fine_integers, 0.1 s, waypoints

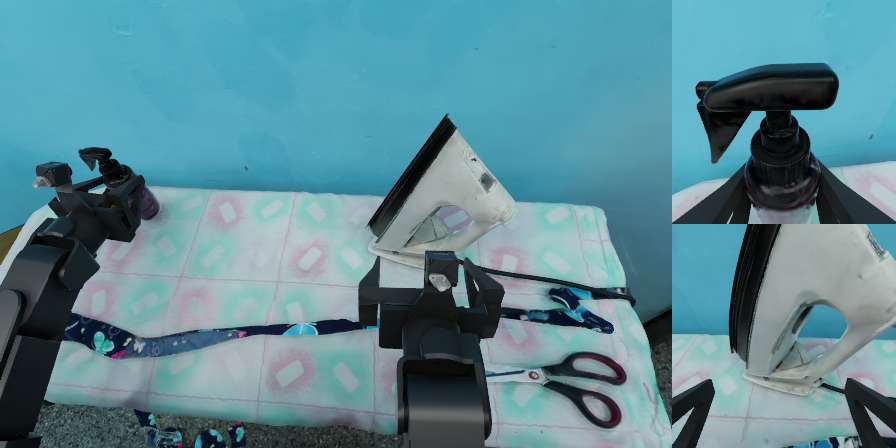R 449 -213 128, 95 2 -32, 2 -100 0, 99. L 591 231 94, 98 -12 -18, -12 -99 1, 43. Camera 239 -159 560, 52 10 -85, 8 -99 -7
44858,-21282,12820,-25384,-310,-18252,9900,59089,23083,9444,23406,-1308,19546,4266

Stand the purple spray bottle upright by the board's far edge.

44858,-21289,12820,-25385,-304,-18253,9900,59038,23673,7778,23826,-1410,19270,3580
